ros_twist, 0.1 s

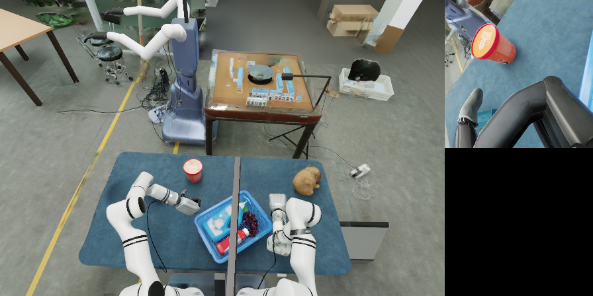R 429 -264 148, 15 8 -99, 98 -11 14, 66, tips 0 80 137, -11 136 157, -15 76 85, -31 80 76, -49 80 72. L 453 151 186, 73 -4 -69, -55 -64 -54, 91, tips 7 67 140, 20 150 142, 24 82 98, 35 81 74, 51 81 66. Camera -63 19 1266, 62 -1 -79, 1 -100 3

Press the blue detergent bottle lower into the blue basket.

right_twist: {linear: {x: 0.033, y: 0.139, z: -0.012}, angular: {x: -0.15, y: 0.05, z: 0.65}}
right_gripper: {position: 0.057}
right_thumb: {thumb_x: 0.000, thumb_y: 0.000, thumb_z: 0.000}
right_index: {index_x: 0.000, index_y: 0.000, index_z: 0.000}
right_middle: {middle_x: 0.000, middle_y: 0.000, middle_z: 0.000}
right_ring: {ring_x: 0.000, ring_y: 0.000, ring_z: 0.000}
right_little: {little_x: 0.000, little_y: 0.000, little_z: 0.000}
left_twist: {linear: {x: 0.000, y: 0.000, z: 0.000}, angular: {x: 0.00, y: 0.00, z: 0.00}}
left_gripper: {position: 0.096}
left_thumb: {thumb_x: 0.000, thumb_y: 0.000, thumb_z: 0.000}
left_index: {index_x: 0.000, index_y: 0.000, index_z: 0.000}
left_middle: {middle_x: 0.000, middle_y: 0.000, middle_z: 0.000}
left_ring: {ring_x: 0.000, ring_y: 0.000, ring_z: 0.000}
left_little: {little_x: 0.000, little_y: 0.000, little_z: 0.000}
